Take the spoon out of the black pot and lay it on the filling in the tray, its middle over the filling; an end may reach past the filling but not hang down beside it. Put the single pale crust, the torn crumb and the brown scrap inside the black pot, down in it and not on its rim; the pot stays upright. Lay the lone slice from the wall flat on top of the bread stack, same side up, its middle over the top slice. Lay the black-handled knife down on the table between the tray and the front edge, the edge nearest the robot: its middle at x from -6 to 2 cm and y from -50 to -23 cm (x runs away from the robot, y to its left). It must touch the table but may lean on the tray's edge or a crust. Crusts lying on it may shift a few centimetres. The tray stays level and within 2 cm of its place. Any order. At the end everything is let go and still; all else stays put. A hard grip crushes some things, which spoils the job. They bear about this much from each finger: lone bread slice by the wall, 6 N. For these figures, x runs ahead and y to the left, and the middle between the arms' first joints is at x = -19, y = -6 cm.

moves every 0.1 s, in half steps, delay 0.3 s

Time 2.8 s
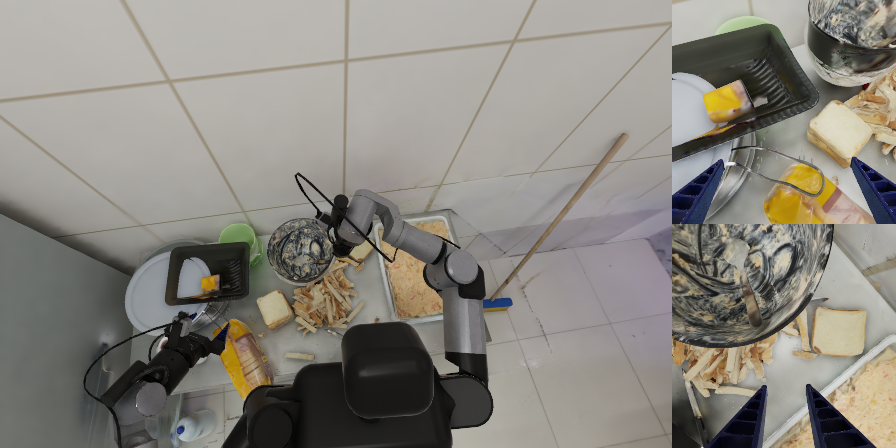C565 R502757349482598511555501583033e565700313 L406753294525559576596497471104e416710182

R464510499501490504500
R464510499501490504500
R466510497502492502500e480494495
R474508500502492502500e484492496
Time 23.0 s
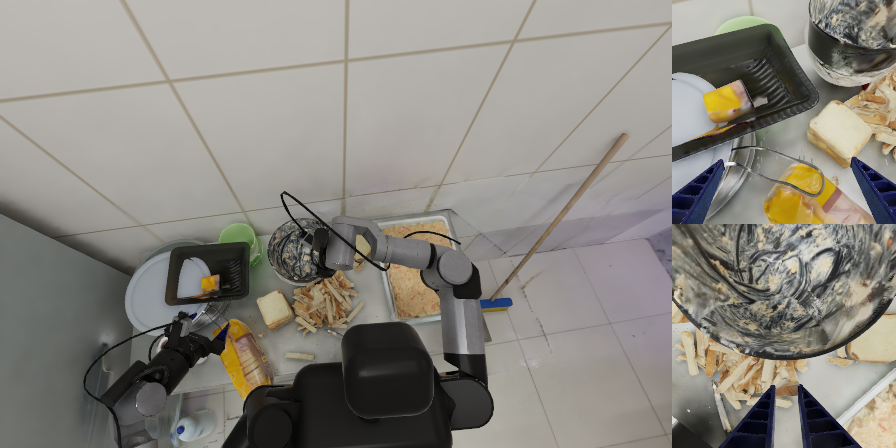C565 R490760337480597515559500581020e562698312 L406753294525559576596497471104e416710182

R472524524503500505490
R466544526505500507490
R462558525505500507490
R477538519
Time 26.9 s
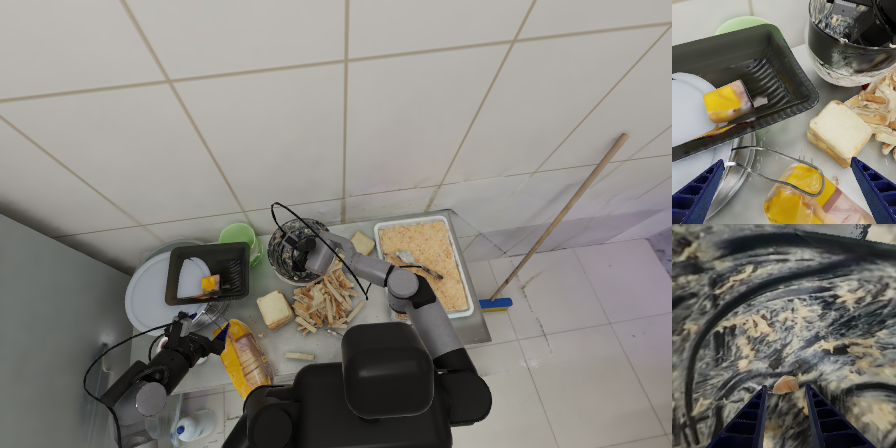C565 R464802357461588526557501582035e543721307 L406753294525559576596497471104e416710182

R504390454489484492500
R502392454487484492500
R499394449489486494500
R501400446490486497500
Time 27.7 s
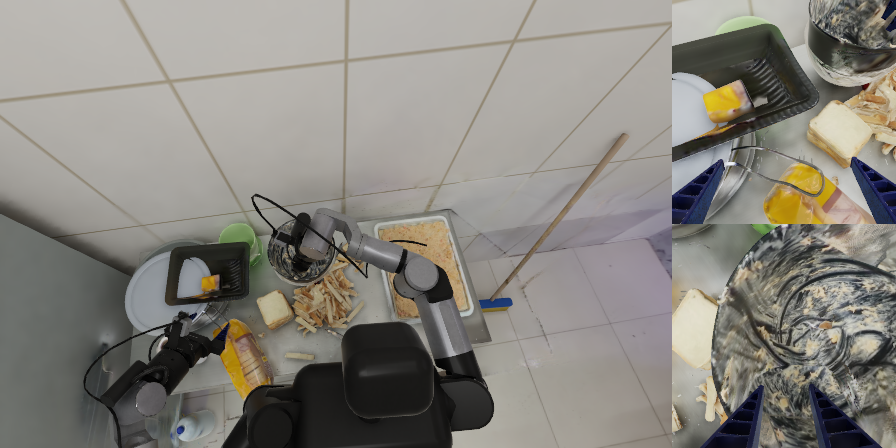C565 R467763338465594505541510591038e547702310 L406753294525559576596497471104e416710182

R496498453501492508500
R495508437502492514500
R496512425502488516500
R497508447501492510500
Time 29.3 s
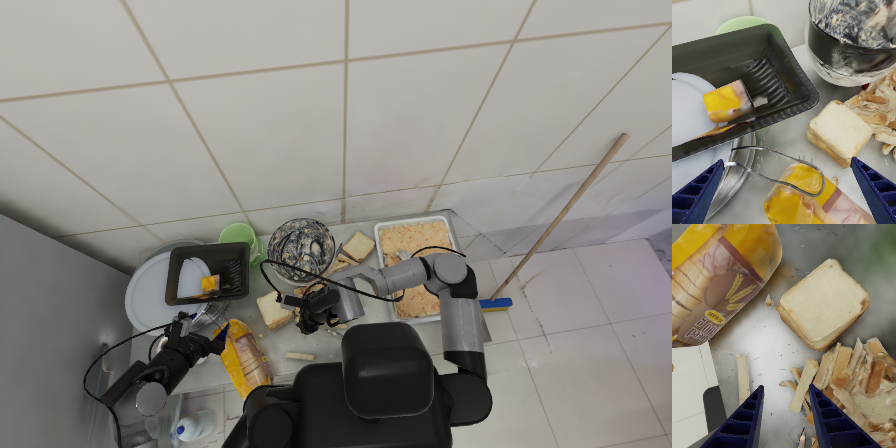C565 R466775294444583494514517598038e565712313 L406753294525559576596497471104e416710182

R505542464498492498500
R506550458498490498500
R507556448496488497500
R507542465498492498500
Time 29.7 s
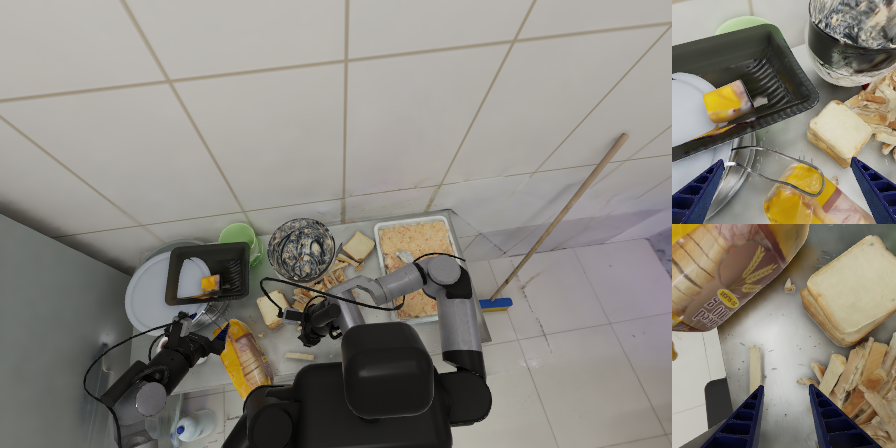C565 R466783287445583491509517598038e564717313 L406753294525559576596497471104e416710182

R506536471498494498500
R504534472498494498500
R504532472
R503524480500496500500
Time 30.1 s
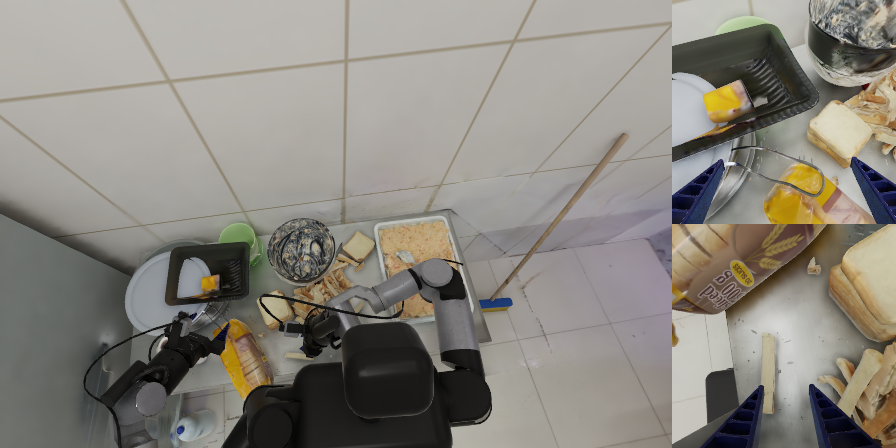C565 R467792280447584487503518598038e562721312 L406753294525559576596497471104e416710182

R502520482
R502518484498496498500
R504514486
R503512492
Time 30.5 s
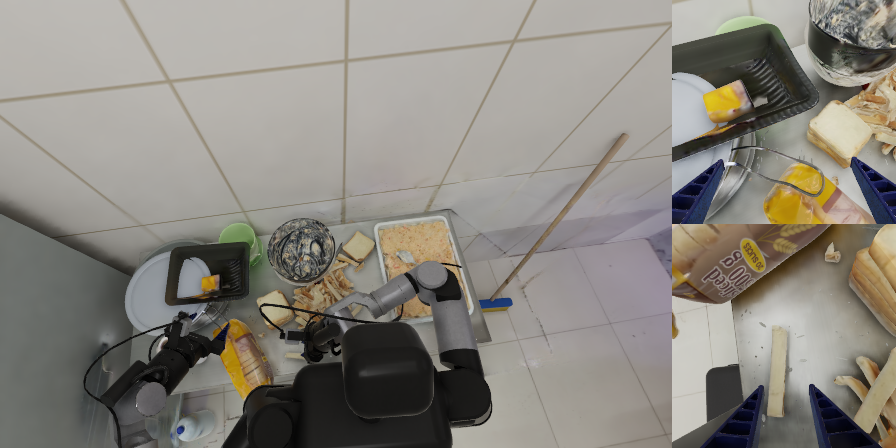C565 R468797276448584485500517598038e561724311 L406753294525559576596497471104e416710182

R501512492
R501510490
R501510490500498500500
R501510490
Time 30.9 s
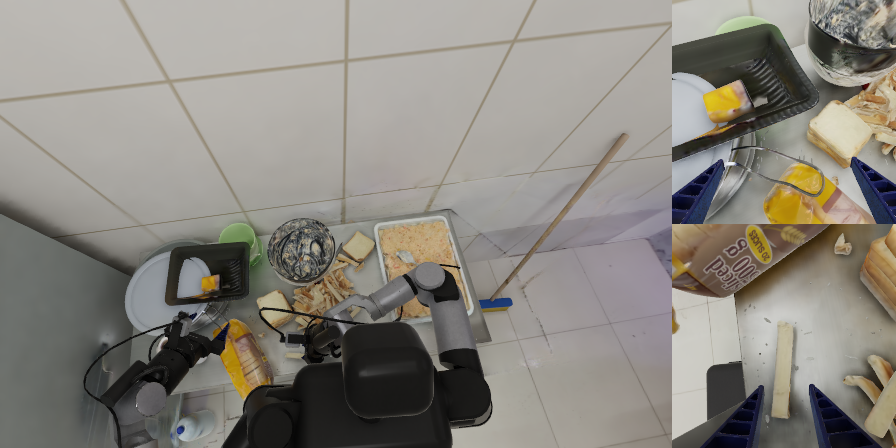C565 R468799274449584484499518598038e560726311 L406753294525559576596497471104e416710182

R501508492
R503504494
R503502496
hold
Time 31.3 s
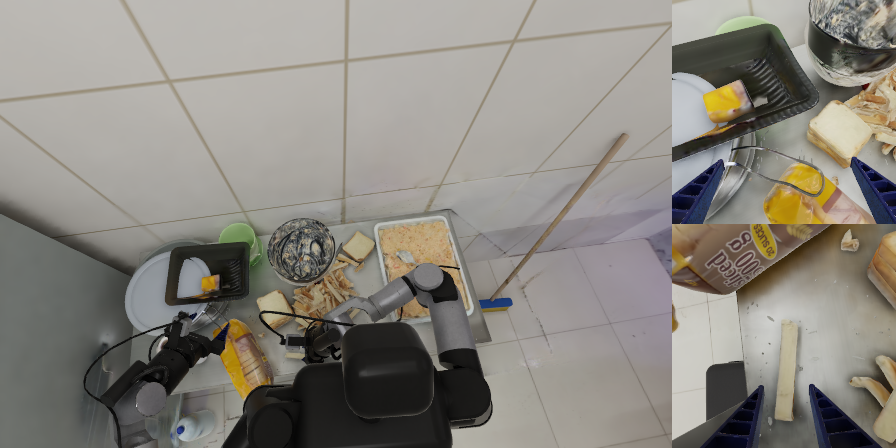C565 R468800273449584484498518598038e560727311 L406753294525559576596497471104e416710182

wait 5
R492516499498496498500
R486528498
R486528502
R492518501
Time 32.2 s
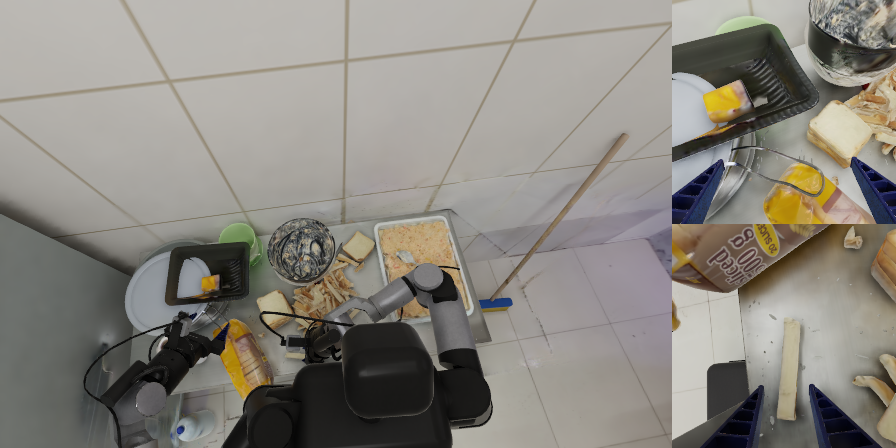C565 R468802272449584482496518598038e559727310 L406753294525559576596497471104e416710182

R494514499
R492514497
R492514497
R494512499
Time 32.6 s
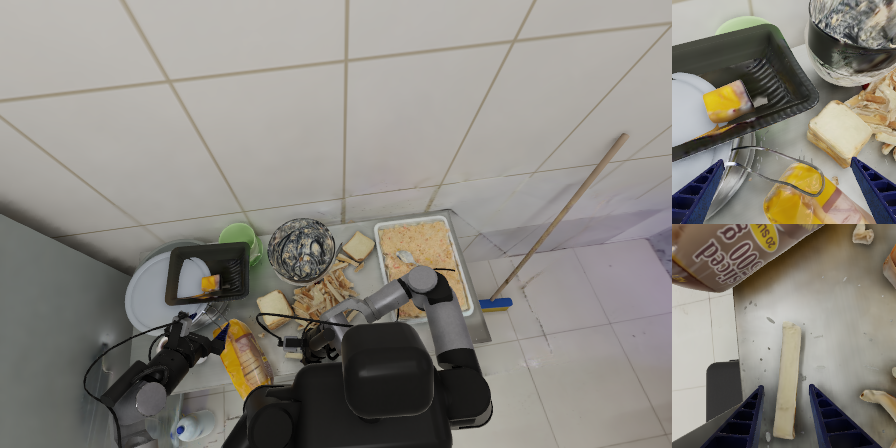C565 R466806272450585482497519598038e557730309 L406753294525559576596497471104e416710182

R494510499
R494508499
R494508499
R496510499
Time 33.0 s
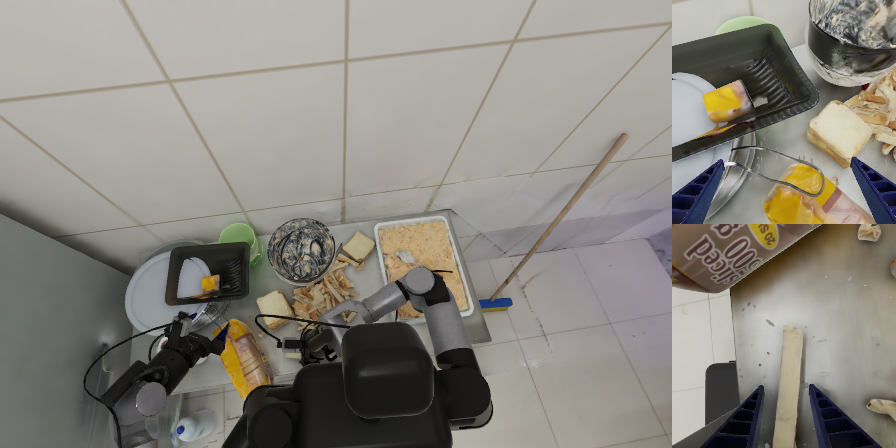C565 R465808271450585482497519598038e556731309 L406753294525559576596497471104e416710182

R498506500500498500462
R498502502500498500462
R498500502500500500477
R498500502500500498483
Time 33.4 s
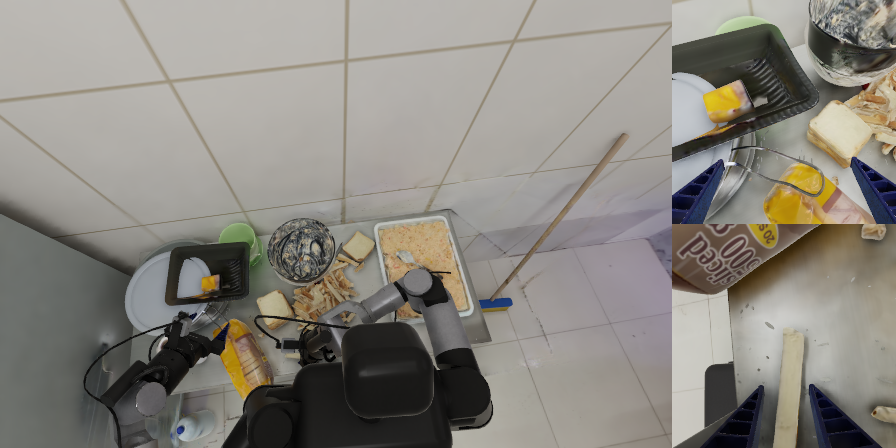C565 R464810271450585482496519598023e555732308 L406753294525559576596497471104e416710182

R498500502500500500483
R500500502502500500484
hold
hold
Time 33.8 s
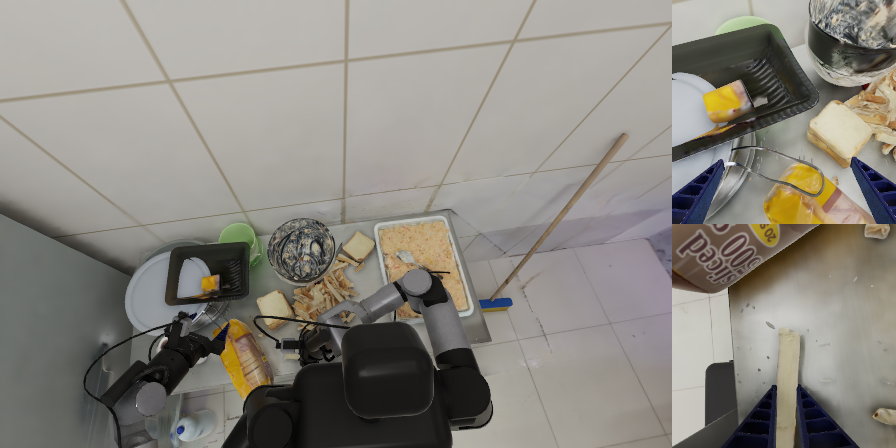C565 R464810271450585481496519598017e555732308 L406753294525559576596497471104e416710182

hold
hold
hold
hold
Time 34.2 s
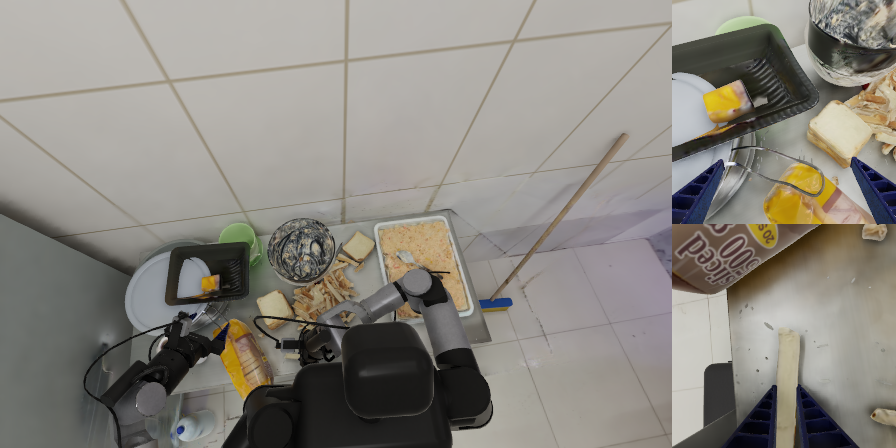C565 R464810271450585482496519598017e555732308 L406753294525559576596497471104e416710182

hold
R500478502
R500458502
R494440517500504500490
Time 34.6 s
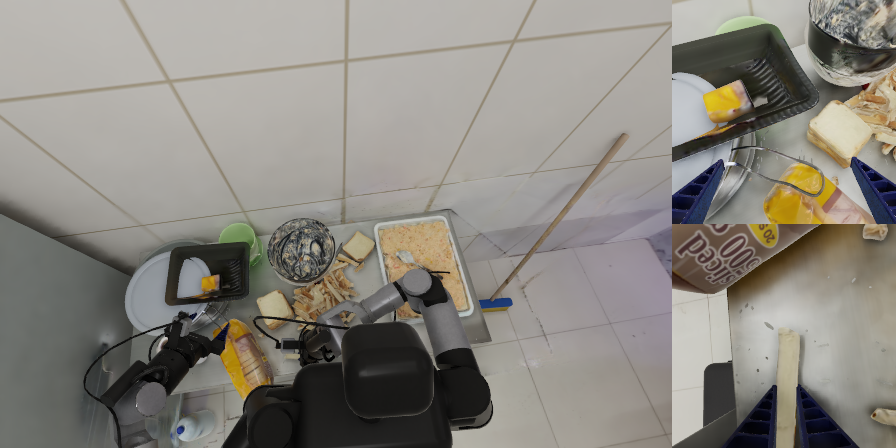C565 R464810271450585482496518598017e555731308 L406753294525559576596497471104e416710182

R494434527502506500490
R493420550504510499490
R494410560505512497490
R488404569506512499490
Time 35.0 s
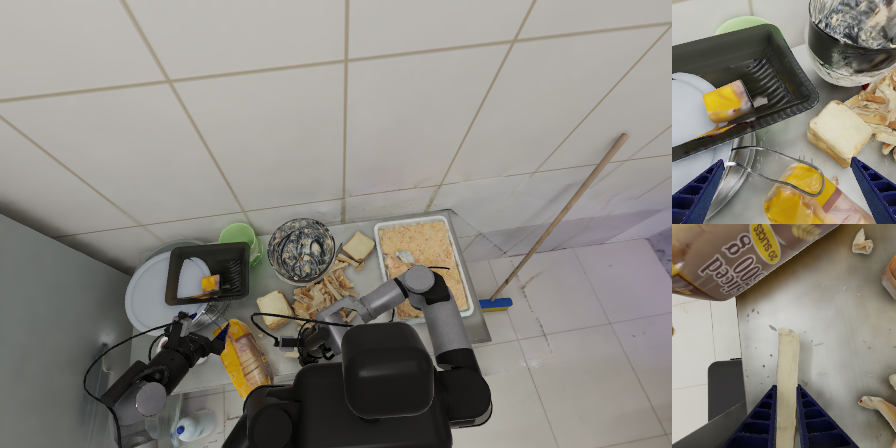C565 R464798275452586484499518598017e555723310 L406753294525559576596497471104e416710182

R491406567506512499490
R492410574504512499490
R492412576504512499490
R494420586505514497490
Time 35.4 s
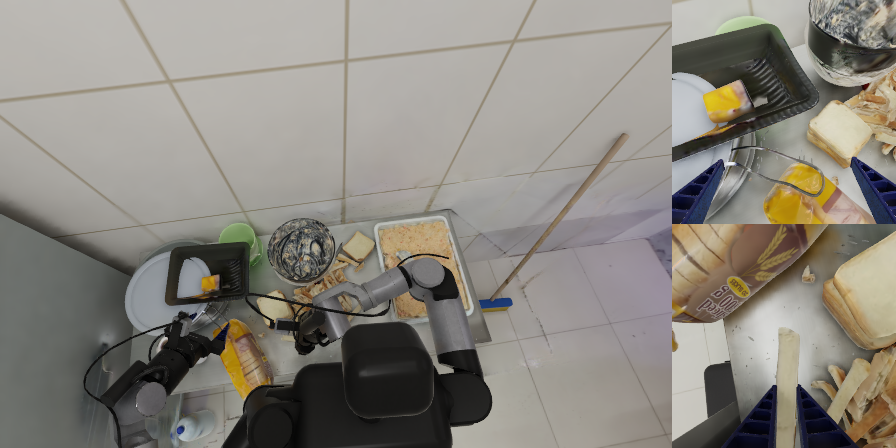C565 R464782286453588490507515599017e555713312 L406753294525559576596497471104e416710182

R496426590505512497490
R496444584502512498490
R498460574500510500490
R500468571500508500490
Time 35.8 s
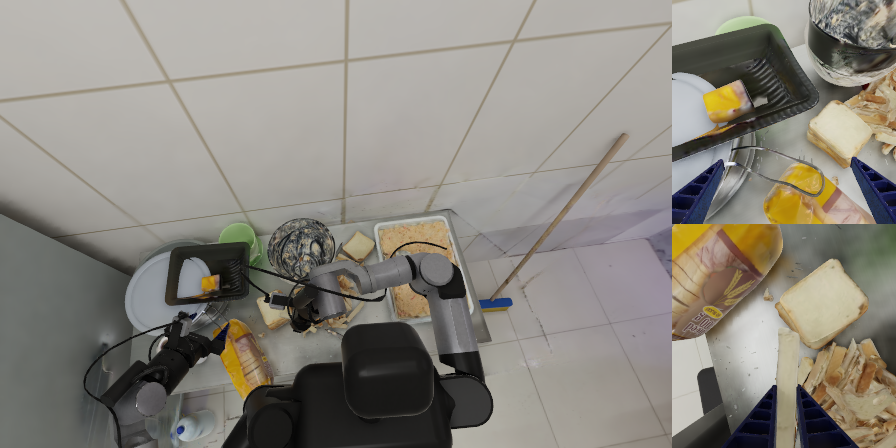C565 R463766303456590496515512598017e555704312 L406753294525559576596497471104e416710182

R498478544
R500486544
R502486559500504500490
R502484575500508500490
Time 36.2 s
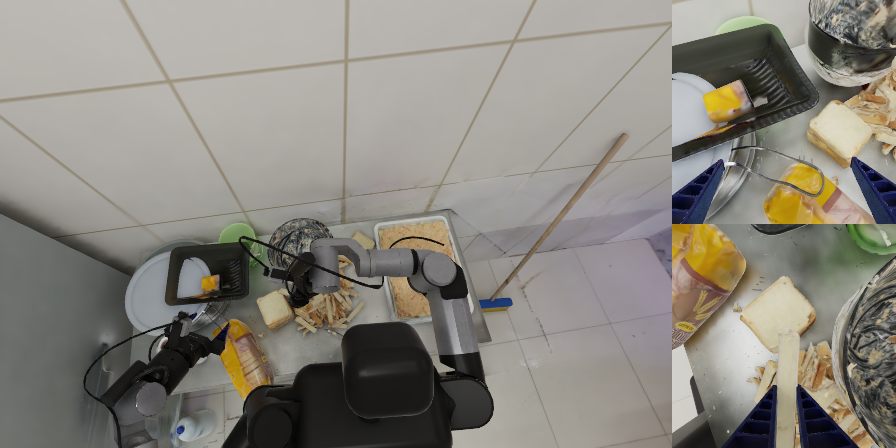C565 R464760315456590499520511597017e555701312 L406753294525559576596497471104e416710182

R498488544
R500500544500506500490
R502510557500506500490
R506514574500510498490
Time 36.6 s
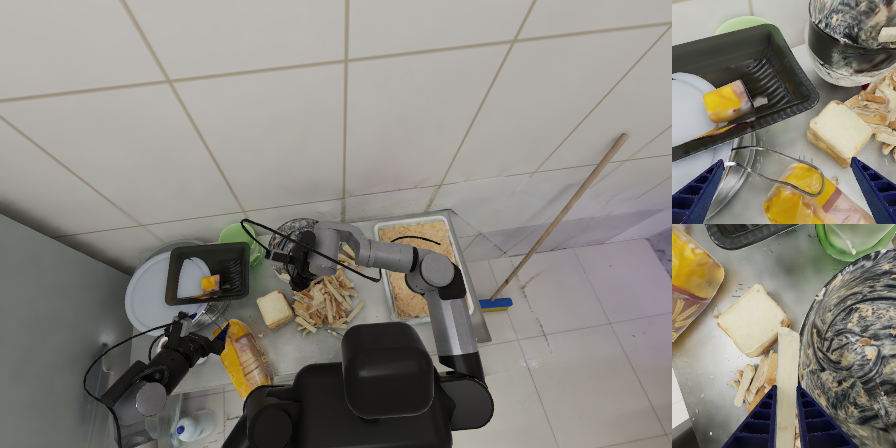C565 R464758328457590500522511597017e552701311 L406753294525559576596497471104e416710182

R507532566502512498490
R505546555504512499490
R505556549503510496490
R504532529500506498490
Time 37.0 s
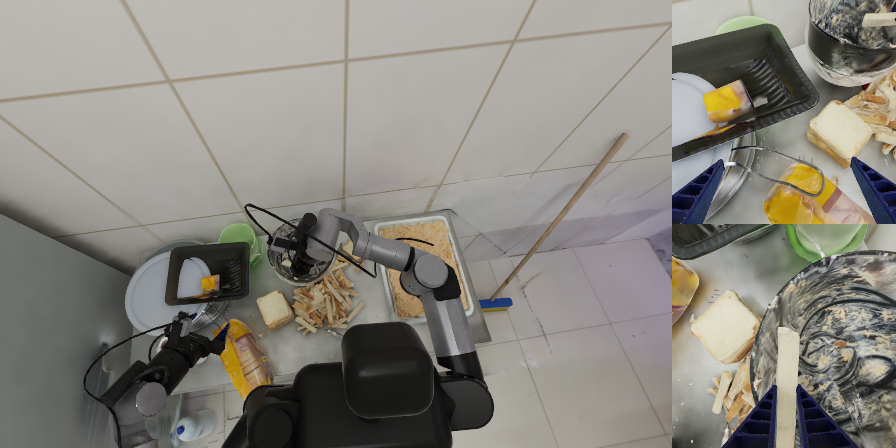C565 R465763340458591504528509596017e549703310 L406753294525559576596497471104e416710182

R505538521502508500490
R503556523504510499490
R507572521503510496490
R502540512
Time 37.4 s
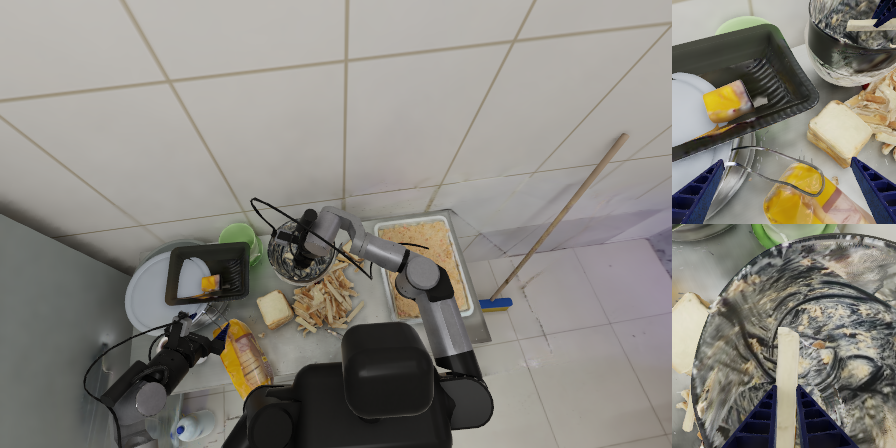C565 R466772347460591508533506594017e547707310 L406753294525559576596497471104e416710182

R504542513500506498490
R502558518502508498490
R506568517502510498490
R504544513502506498490
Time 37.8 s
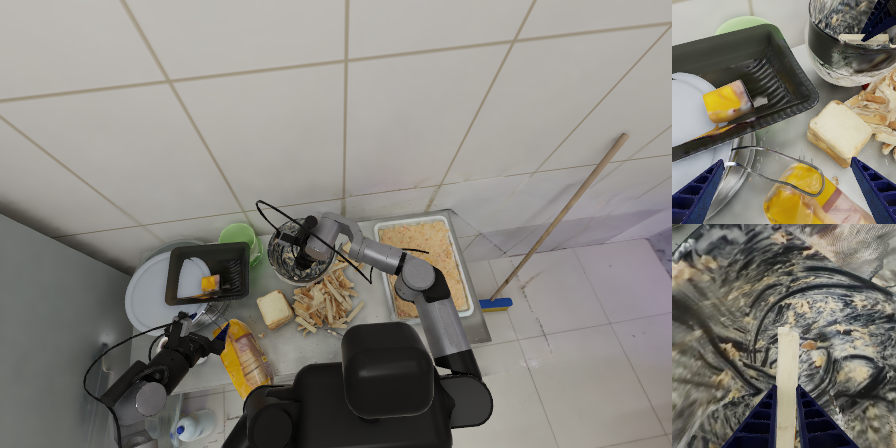C565 R466781349461592511537504593017e546711309 L406753294525559576596497471104e416710182

R503534508502504498490
R502534512502506500490
R505536511
R503528508500504498490
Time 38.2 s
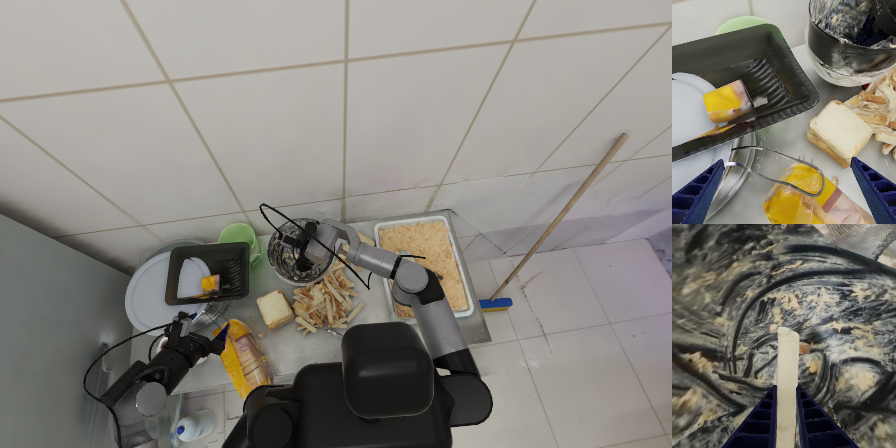C565 R467791352463592515541502591017e544716308 L406753294525559576596497471104e416710182

R501522506e490500497
R501516506502504500490e496498499
R505512511
R501510504
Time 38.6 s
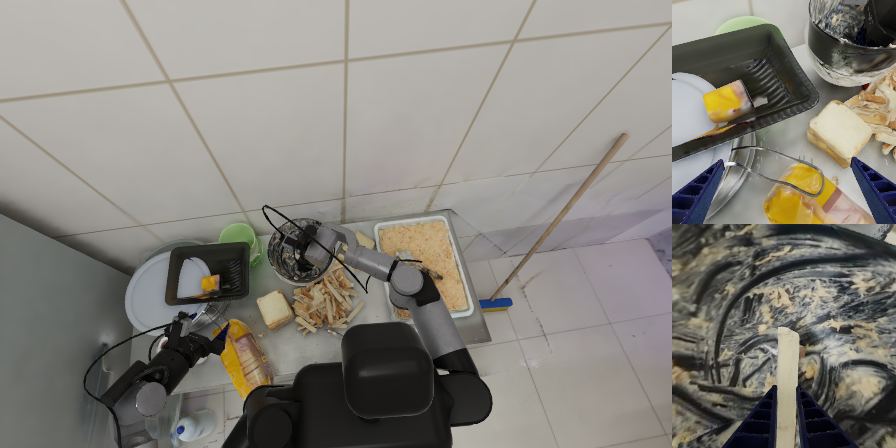C565 R467798353465592516544502590017e542718307 L406753294525559576596497471104e416710182

R499510504
R501510504
R501512504500502500490
R501510504
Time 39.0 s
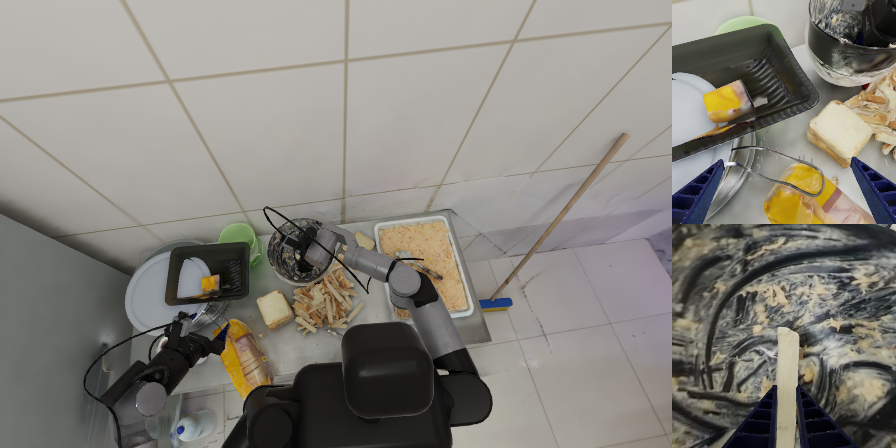C565 R467799354465592517545500589017e541719307 L406753294525559576596497471104e416710182

R499504504
hold
hold
hold
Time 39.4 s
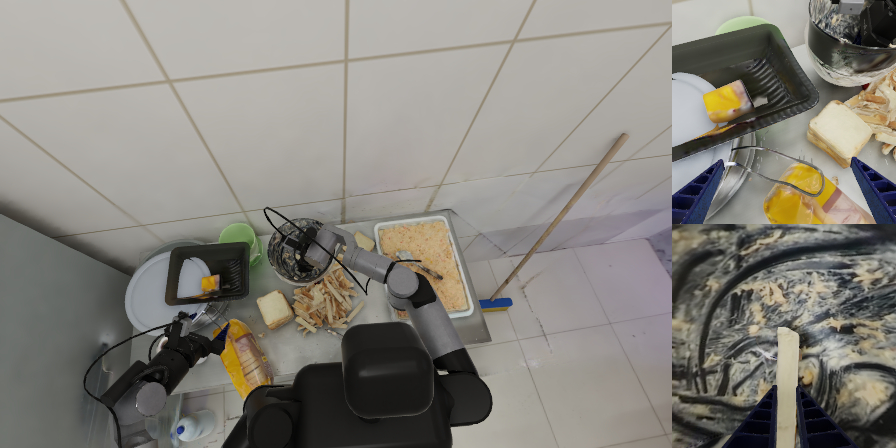C565 R467801354465592517545500589017e541720307 L406753294525559576596497471104e416710182

hold
R500500500500502500514
R500500500500502500514
R500500500500500500511
hold
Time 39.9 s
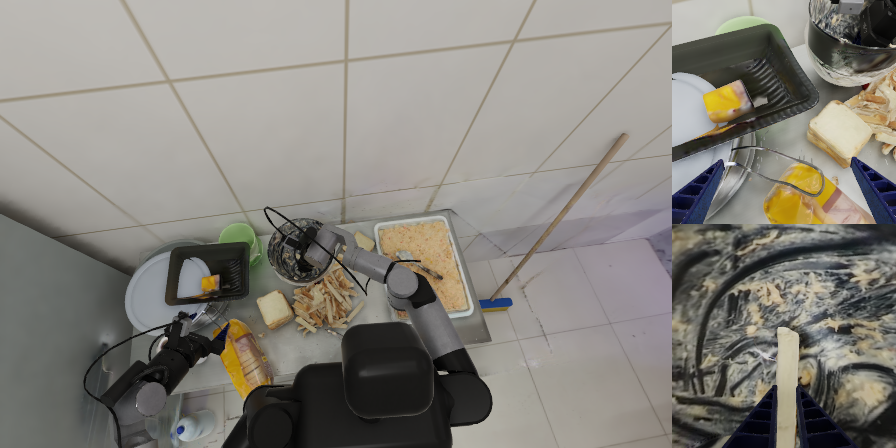C565 R468801355465592517546500589018e540720306 L406753294525559576596497471104e416710182

hold
hold
hold
R509474495500500498500
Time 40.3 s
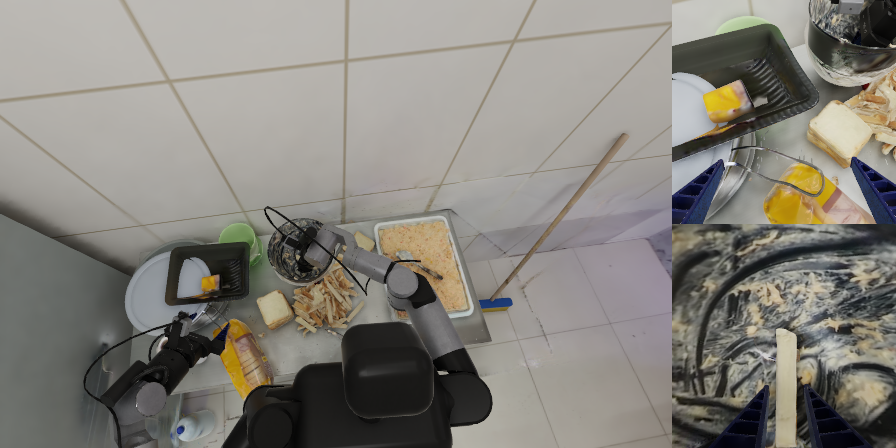C565 R467801355465592517546500589029e541718307 L406753294525559576596497471104e416710182

R517446490499502496500
R524416487497500494500
R525400481497500494500
R527392483497500494500
R525394479497500494500
R532398472497502492500
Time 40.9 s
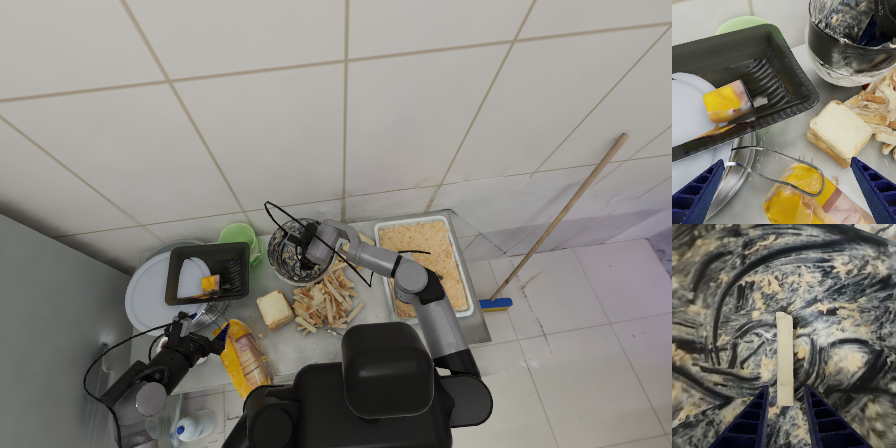C565 R473786352470594516548501588029e546710309 L406753294525559576596497471104e416710182

R537404463495500491500
R539434455493500491507
R539462451495500493507
R540476445495500493500
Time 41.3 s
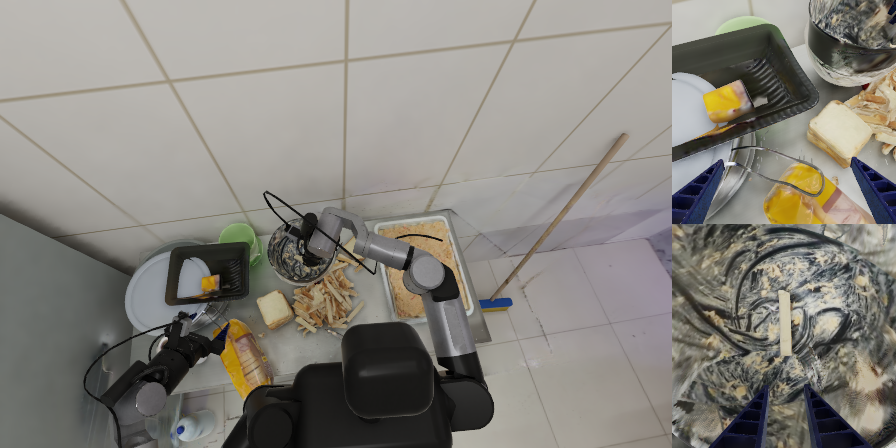C565 R480766346476596512549501587029e552699311 L406753294525559576596497471104e416710182

R540490443493500493500
R538506441493498493500
R541514439493498493500
R526508461497498495500
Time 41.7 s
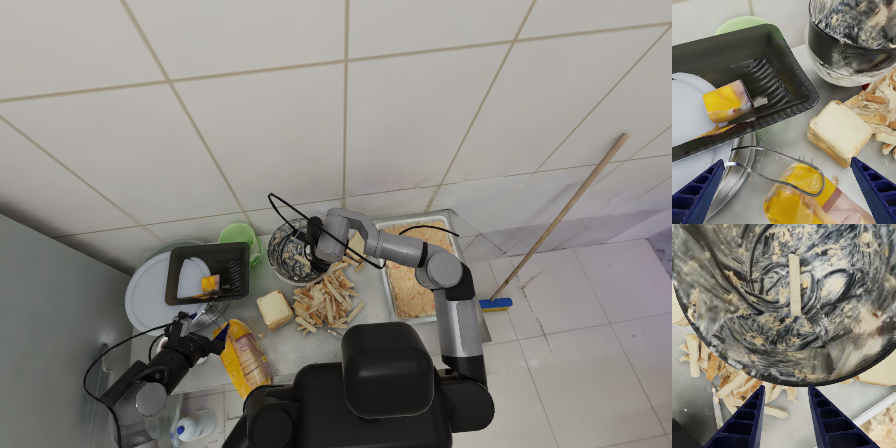C565 R490760334482598507551503586036e560694311 L406753294525559576596497471104e416710182

R523512463497498495500
R533520452495500495500
R540524441493500493500
R525516463
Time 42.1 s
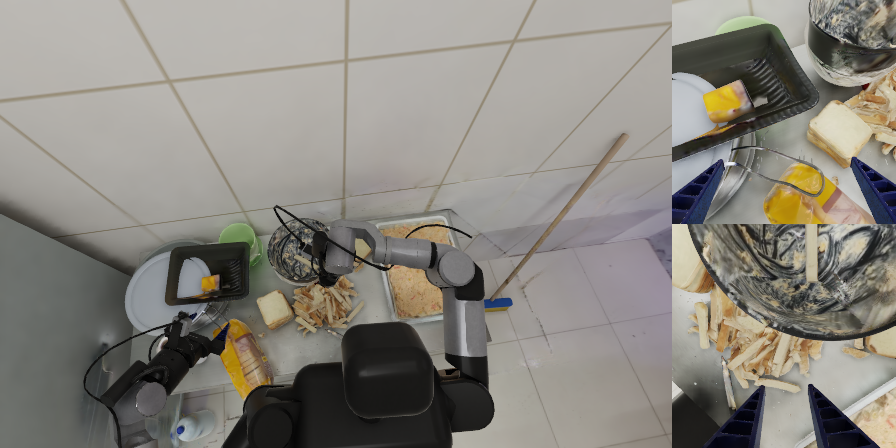C565 R496763325485599504551504586036e565693312 L406753294525559576596497471104e416710182

R521518465496498497500
R531526452497498495500
R536532440495498495500
R521518465
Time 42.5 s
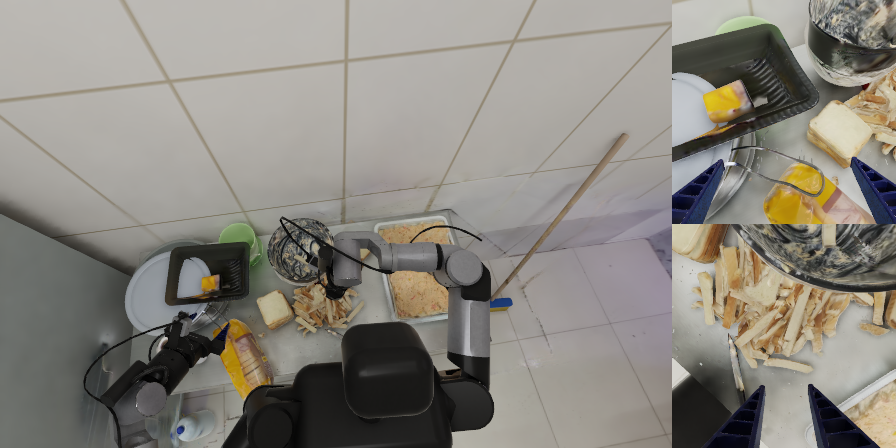C565 R502767316488599501552506585036e570694312 L406753294525559576596497471104e416710182

R521522467498498498500
R527532453499498496500
R532540444497496495500
R519524466
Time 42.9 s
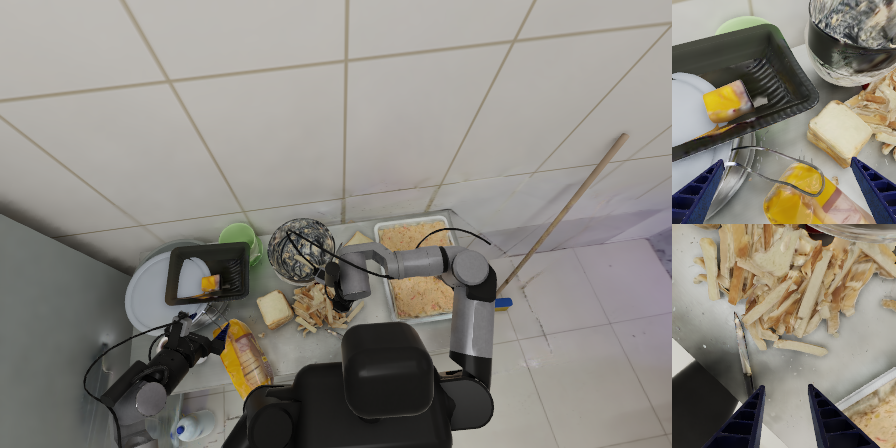C565 R506771308489599499552507585036e573696312 L406753294525559576596497471104e416710182

R517528466498498498500
R520540456498498498500
R526548445497494495500e505534505
R517528466e502524502
